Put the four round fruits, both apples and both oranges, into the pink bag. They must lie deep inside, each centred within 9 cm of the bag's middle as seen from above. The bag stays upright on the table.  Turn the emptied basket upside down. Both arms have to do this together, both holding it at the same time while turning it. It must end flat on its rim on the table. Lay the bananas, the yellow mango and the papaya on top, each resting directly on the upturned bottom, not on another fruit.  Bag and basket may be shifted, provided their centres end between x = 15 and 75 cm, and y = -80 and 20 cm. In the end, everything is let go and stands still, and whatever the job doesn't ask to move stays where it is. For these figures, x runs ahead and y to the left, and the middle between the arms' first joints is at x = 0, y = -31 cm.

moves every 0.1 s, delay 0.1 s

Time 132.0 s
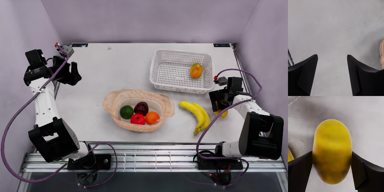C558 R593726374501587550597488519067 L415676391535557574591499458059

hold
R500500500500500500517
R500500500500500500517
R500500500500500500516
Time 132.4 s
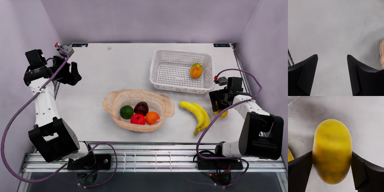C558 R593726374501587550597488519074 L415676391535557574591499458059

hold
hold
hold
hold
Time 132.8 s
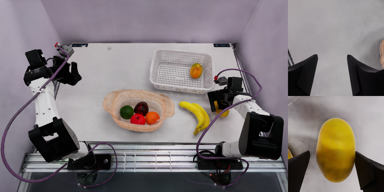C558 R593726374501586550597488519082 L415676391535557574591499458059

R499493499
R498485499
R496472499
R495459500
R491442507502500501500
R487434509500501503500
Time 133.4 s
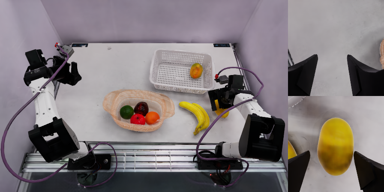C558 R593721374501587550598488518082 L415676391535557574591499458059

R482436516496503506500
R478442521493506508500
R477461524490508508500
R478477523488510507500
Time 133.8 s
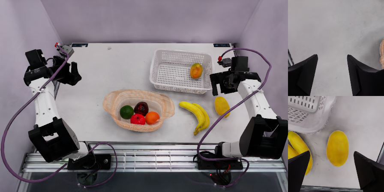C558 R589700384499585553598492515082 L415676391535557574591499458059

R481484520489511506500
R484487524491513504500
R485487530494513502500
R485489532495513501500
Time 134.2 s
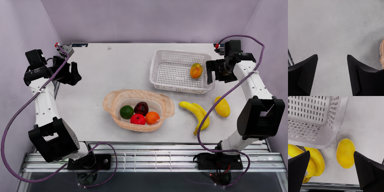C558 R583695394499589545600498506082 L415676391535557574591499458059

R485492534496513500500
R486494534496514499500
R488494534497514499500
R488496534498514498500
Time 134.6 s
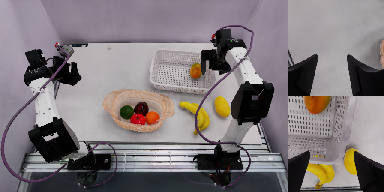C558 R579694408503590542600499495082 L415676391535557574591499458059

R488498534498514498500
R488499532498513498500
R488502533500513498500
R489505530502512498500
